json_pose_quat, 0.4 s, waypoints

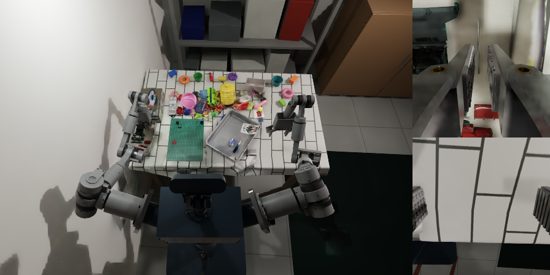R 450 -417 127, -1 0 -100, 2 -100 0, 81. L 560 362 48, 1 0 -100, -10 -100 0, 11. Camera -200 -37 1321, 47 2 -88, 0 -100 -2
{"right": {"position": [0.450, -0.417, 0.127], "rotation": [0.001, 1.000, 0.011, -0.003], "gripper": 0.081}, "left": {"position": [0.560, 0.362, 0.048], "rotation": [0.001, 0.999, -0.050, 0.005], "gripper": 0.011}}

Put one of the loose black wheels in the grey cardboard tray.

{"left": {"position": [0.539, 0.364, 0.088], "rotation": [-0.001, 0.999, -0.049, 0.000], "gripper": 0.039}}
